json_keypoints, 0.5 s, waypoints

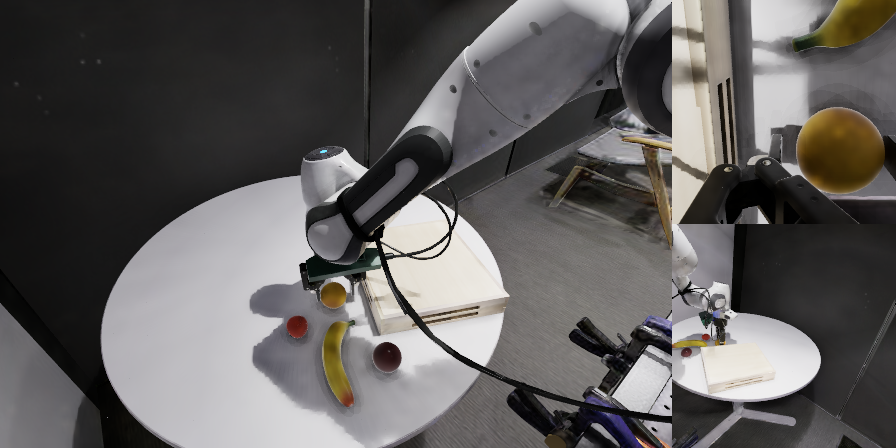R 657 239 27, -1 -2 -100, 43 90 -2, 74. Camera 220 526 585, 68 -46 -57, -59 -81 -4
{"arm": {"points": [658.3, 241.1, 147.2, 637.4, 196.6, 28.0, 677.4, 281.8, 26.4]}}

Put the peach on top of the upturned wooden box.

{"arm": {"points": [660.5, 242.0, 144.9, 651.9, 225.6, 24.9, 667.5, 258.6, 24.9]}}
